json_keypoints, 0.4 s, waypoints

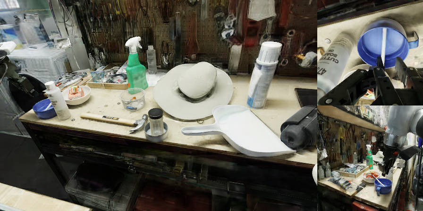R 412 89 113, 26 -20 -94, 29 95 -12, 26. Camera -53 -614 453, 79 26 -56, 27 -96 -6
{"arm": {"points": [381.1, 112.9, 226.3, 405.3, 66.9, 115.7, 418.8, 110.2, 110.1]}}

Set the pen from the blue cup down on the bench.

{"arm": {"points": [410.2, 101.4, 145.1, 433.1, 50.5, 36.4, 448.1, 93.1, 29.3]}}
